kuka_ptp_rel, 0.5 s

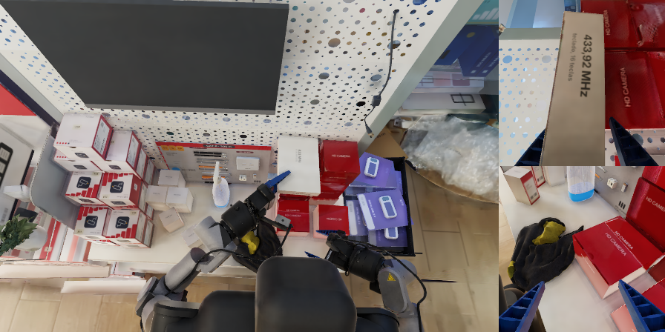R joints 21 -38 -13 -136 99 -67 38, 263 -158 153, 39 70 -60, 87 -49 0, 80. L joints -16 24 -25 -135 -156 -36 -5, 420 -37 356, 69 -72 1, 0 -1 -100, 54. Camera 78 55 1200, 41 2 -91, 5 -100 0

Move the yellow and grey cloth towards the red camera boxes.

R: GRIP(81.2)
L: PTP_REL {A1 1.59, A2 3.89, A3 1.89, A4 -1.28, A5 3.25, A6 1.96, A7 0.02}
L: GRIP(55.5)
